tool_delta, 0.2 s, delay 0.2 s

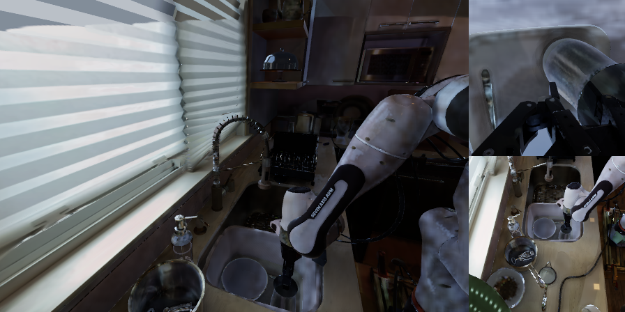R 182 665 499, -4 99 -13, -36 -13 -92, 34. Camera 836, 0 37 93, 100 0 0

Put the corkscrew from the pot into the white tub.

R490513418500500499499
